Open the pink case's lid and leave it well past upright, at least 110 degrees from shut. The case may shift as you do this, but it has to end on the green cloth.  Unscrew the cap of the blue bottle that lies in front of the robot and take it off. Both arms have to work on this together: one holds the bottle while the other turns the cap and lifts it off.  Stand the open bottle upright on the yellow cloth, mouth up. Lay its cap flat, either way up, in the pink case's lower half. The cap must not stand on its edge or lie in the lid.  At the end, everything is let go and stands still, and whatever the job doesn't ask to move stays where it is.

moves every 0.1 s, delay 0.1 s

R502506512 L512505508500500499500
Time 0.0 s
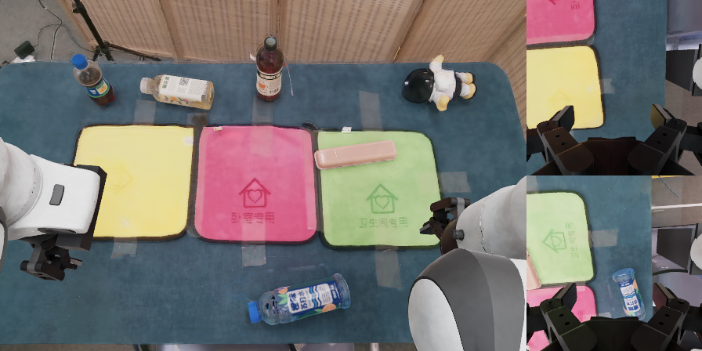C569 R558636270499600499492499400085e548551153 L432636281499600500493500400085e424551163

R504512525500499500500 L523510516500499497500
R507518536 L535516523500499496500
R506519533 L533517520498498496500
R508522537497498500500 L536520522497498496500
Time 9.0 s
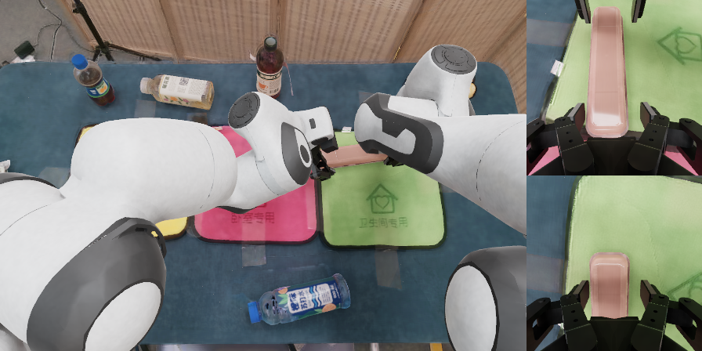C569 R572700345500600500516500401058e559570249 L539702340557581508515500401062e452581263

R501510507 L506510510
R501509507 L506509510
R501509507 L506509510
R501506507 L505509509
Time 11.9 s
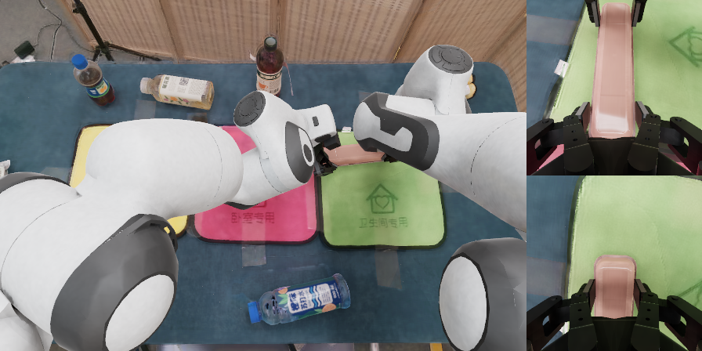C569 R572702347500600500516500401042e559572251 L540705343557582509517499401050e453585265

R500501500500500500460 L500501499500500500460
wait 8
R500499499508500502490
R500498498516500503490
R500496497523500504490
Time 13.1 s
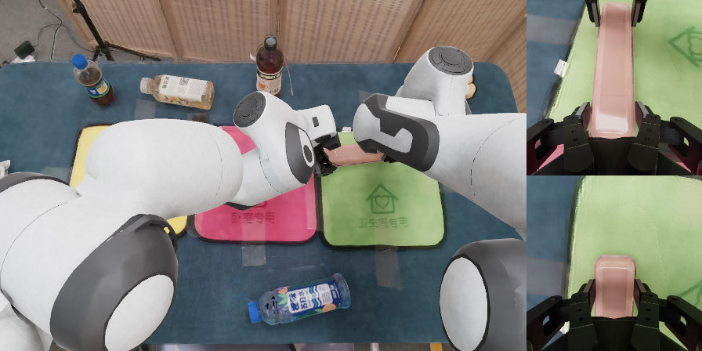C569 R572702347501600502516502401042e560571250 L540705343557582510517500401050e453585265

R501495497527500506490
R501495496528500506490
R501496496527500506490
R501497497519500505490
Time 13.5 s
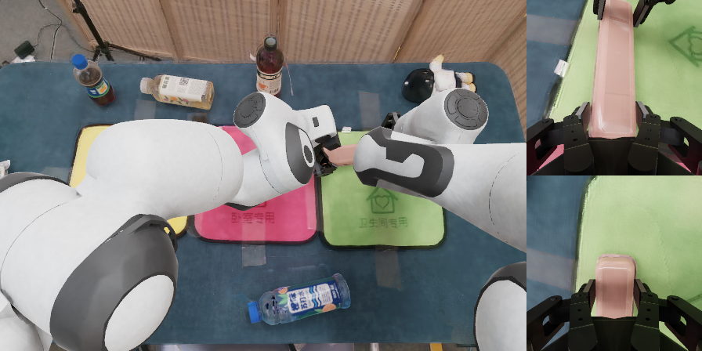C569 R572701346497596528515528405042e563566246 L540705343557582510517500401050e453585265

R500499499510500503490
R500500501504499502520 L500499501500500500521
R500500504502499501520 L499498503500500500521
R500501504495499500525 L499493503494500499524
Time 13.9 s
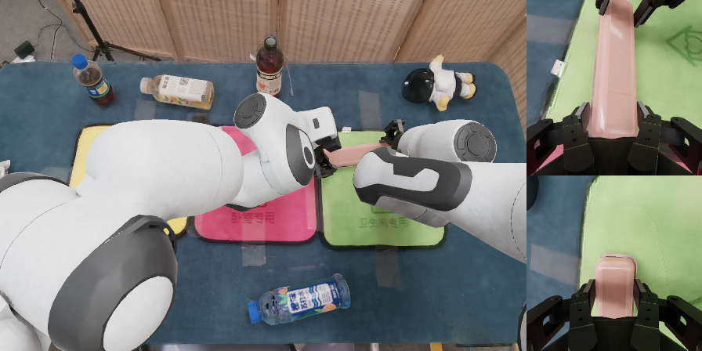C569 R572700344495592539514539409045e569566244 L541705342557582509516500401054e453584265

R500501504489500499518 L500486504488500498518
R501500505489500499506 L500484509489499498505
R500496509487501498500 L500480512488498497500
R499494510486501498500 L502480513488498497500
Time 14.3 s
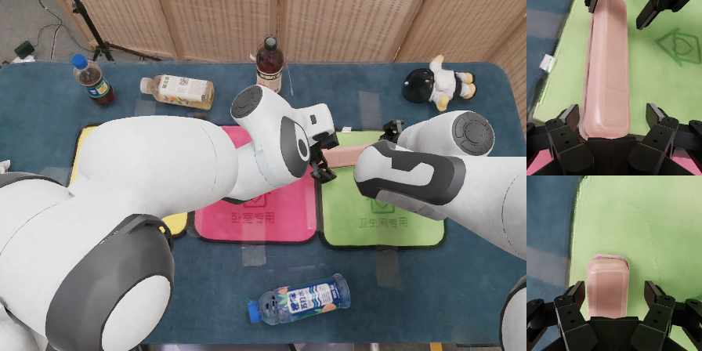C569 R572702343495595530516530406067e566566245 L540705339558582499515489402075e452583265

R501495508487502498500 L504482512489498498500
R503496508486502497500 L505482512488499498500
R504498507484501496500 L506482511487499497500
R505500507486501496500 L507485511489499497500
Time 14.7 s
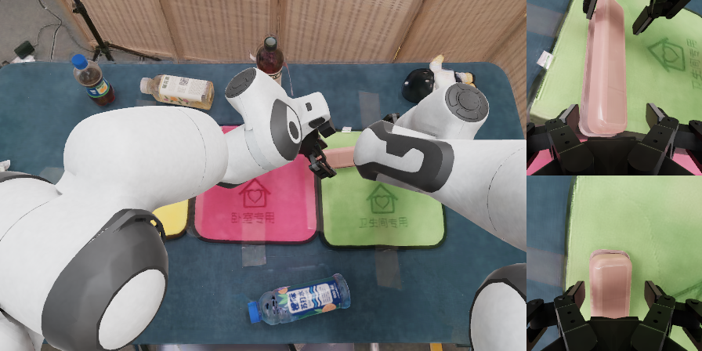C569 R571701343496599516516517403067e561566246 L539701338560579488515474404075e451583265

R505503510485501495500 L507487512488498497500
R505507511483501495500 L507490510486498497500
R506509511486501495500 L508494512489499498500
R506508514492501496500 L508498516494499499500
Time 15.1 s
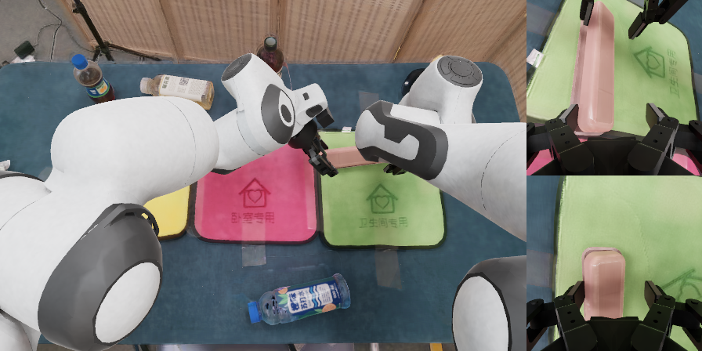C569 R571700342498600500517500401067e559568248 L539697336562575477514460409075e449584266

R507508513496501496500 L508500518
R507506510498501497500 L509500517
R507504508498501497500 L509499516
R507502508499501497500 L508498516
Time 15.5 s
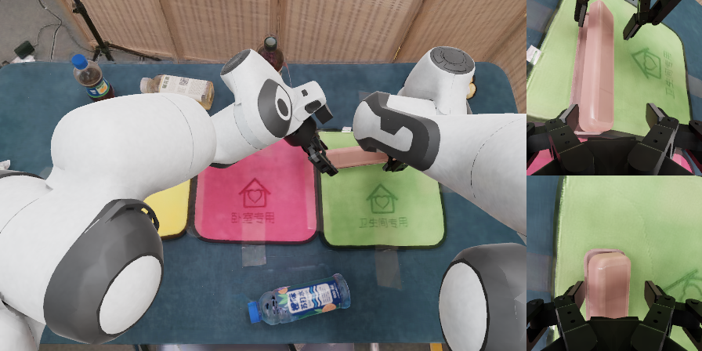C569 R571702343499600496517496401067e558570250 L538698336562574474515456411075e449586267

R505501508 L508497516
R502502506 L508496515
R500502503 L507495512
L505495508
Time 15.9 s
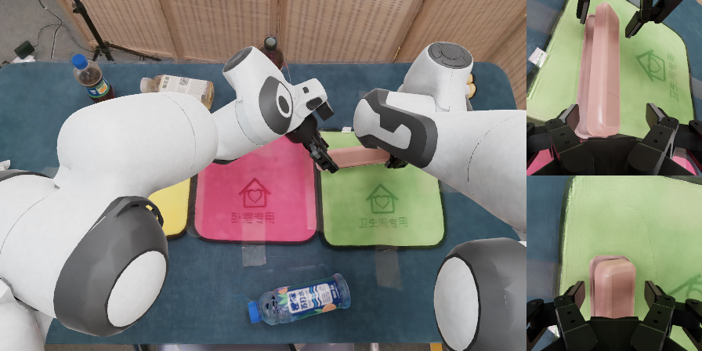C569 R572702345501600495516495401067e558572251 L540698339562574474515456411075e450588268

L502496503
L499498500
R501498499 L498500499
R501498499 L497500499
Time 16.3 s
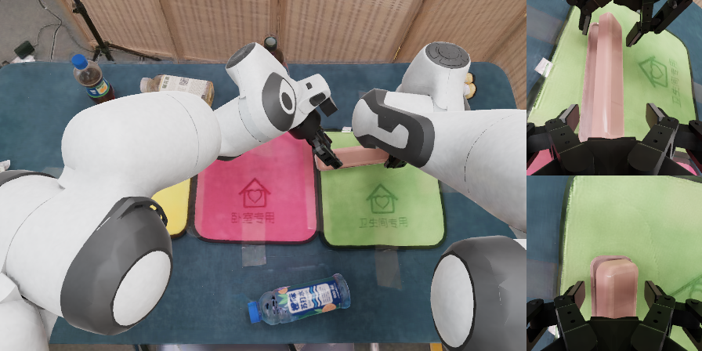C569 R572703345501600495516495401067e558572252 L541697340563574475515457411075e450589268

R500498499 L498500498
R500498499 L498499498
R500498499 L499499498
R500498499 L499499498
R500498499 L499499498
R500498499 L499499498
R500498499 L499499498
R500498499 L499499498
R500498499 L499499498
R500498499 L499499498
L499498499
L499498499
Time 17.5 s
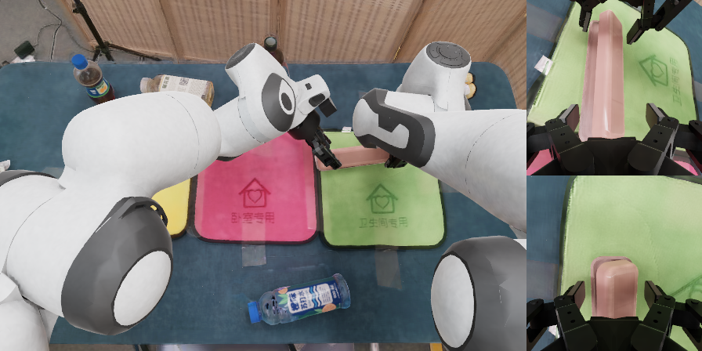C569 R572702345501600495516495401067e558572252 L541698340562574475515457411075e450589268

L499498499
R500500498 L499498499
R500501498
R500501498
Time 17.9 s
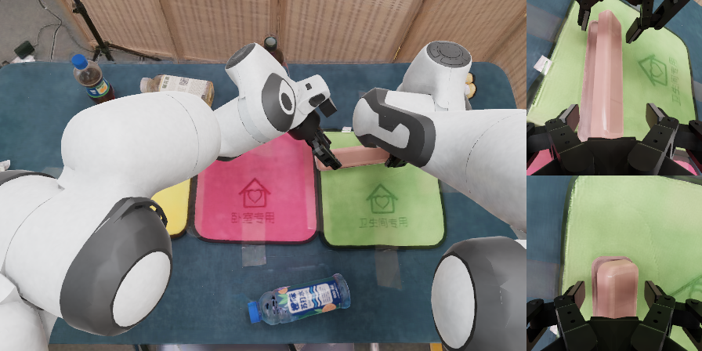C569 R572702345501600495516495401067e558572252 L541697340562574475515457411075e450588268

R500501498
R500501498
hold
hold
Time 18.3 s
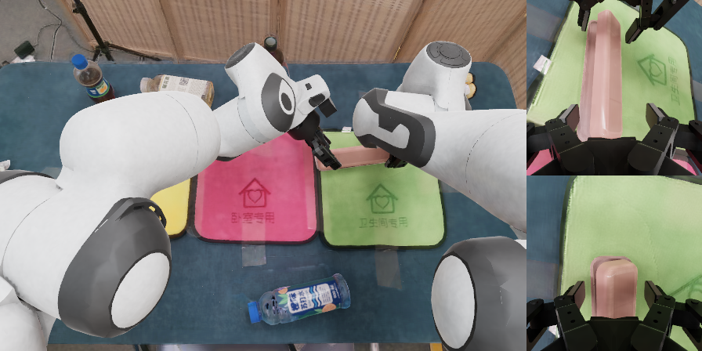C569 R572702345501600495516495401067e558572252 L540697340562574475515457411075e450588268

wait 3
R499499500 L499503498
R499499499500501500500 L498506495
R499500499500501500490 L499508494
R499500499500501500490 L499509494
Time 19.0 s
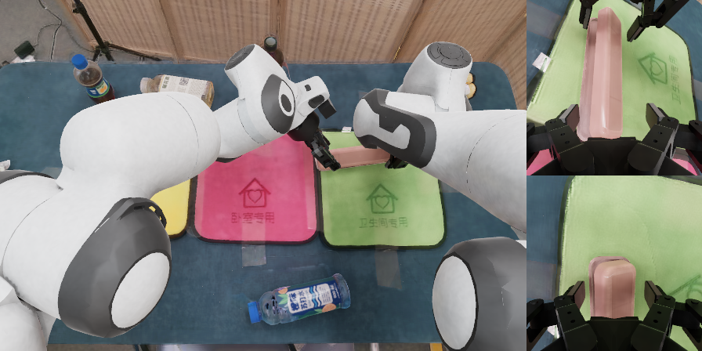C569 R573702345501600495516494401067e558572252 L540698339562575475516457411075e450588268

R500500500500501500484 L501507495
R500500500500501500493 L502507496
R500500500500501500484 L503504497
R500500500500501500490 L503504497
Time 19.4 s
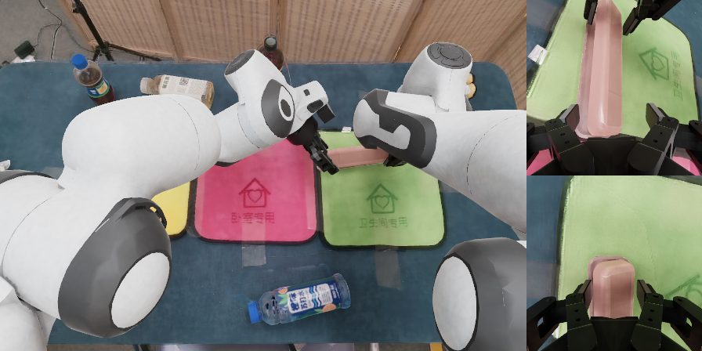C569 R573702344501600494516494401050e558572251 L539700338561575475516457411075e450588268

R500500500500501500491 L503504497
L503504497
L503504496
R499500502 L503504496
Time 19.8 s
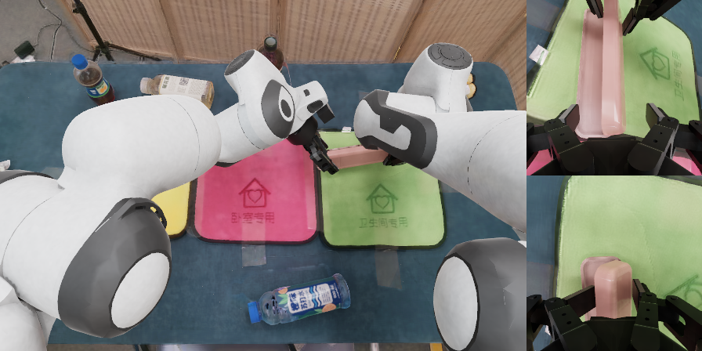C569 R573702344501600494515494401040e558572251 L539700338561575475516458411075e450588268

R499500502 L503503496
R499500502 L502503497
L502502498
hold
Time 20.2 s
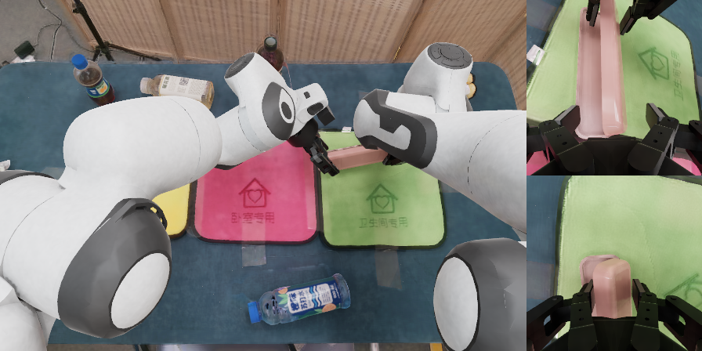C569 R573702344501600494515494401040e558572251 L540701337562575475515458411075e450588268

hold
R500499501508500501500
R500498500516500502500 L500501502
R500497495522500504500 L500501502
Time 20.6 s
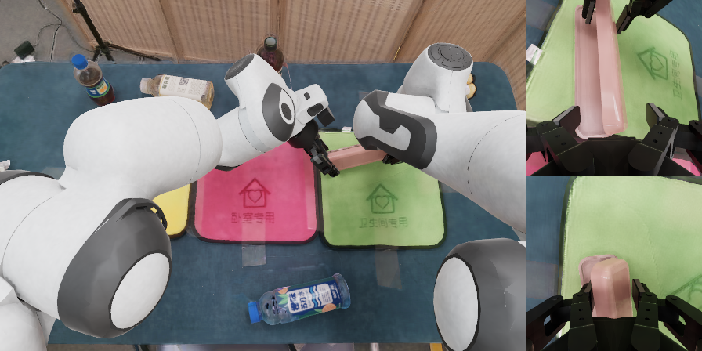C569 R573702346501600499515498401040e558571251 L540701337562574475515457411075e450588268

R499495488524500506500 L500501502
R500494484525499506500 L501501502
R500493483524499505500 L501501502
R501494483524499504500 L501501502
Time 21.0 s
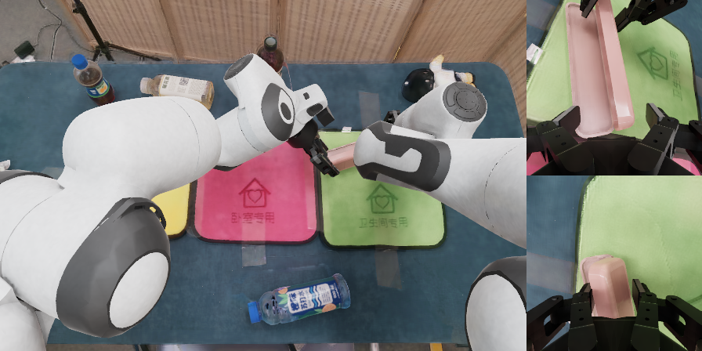C569 R572701347497597525513525404040e563567246 L540701337562574475515457411075e450588268

R502495484524499504500 L501501502
R504496485524499504500 L501501502
R506500487524500504500 L501501502
R507505490524500504500 L501500502
